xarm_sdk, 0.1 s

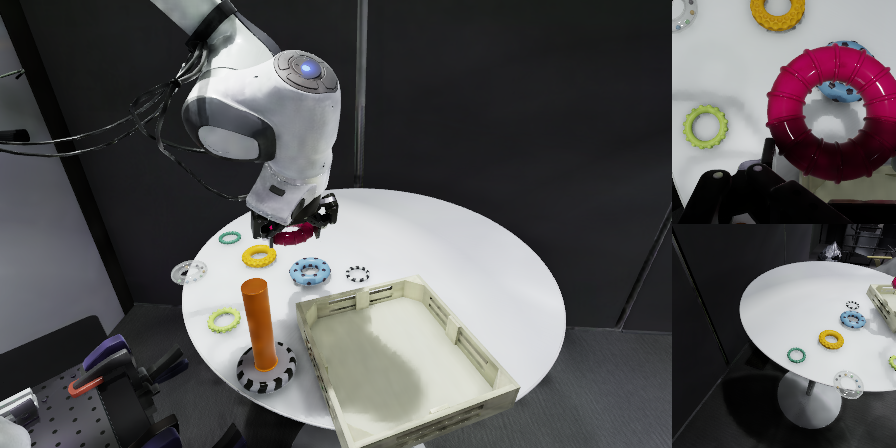R 509 -28 191, 20 42 -89, 91 -40 2, 82. Camera 185 -484 536, 60 63 -49, 72 -69 0
arm.set_servo_cartesian([508.6, -28.0, 190.7, 178.7, -27.6, 66.8])
arm.set_gripper_position(798)

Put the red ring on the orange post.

arm.set_servo_cartesian([451.3, -43.8, 232.6, 180.4, -28.1, 60.1])
arm.set_gripper_position(637)
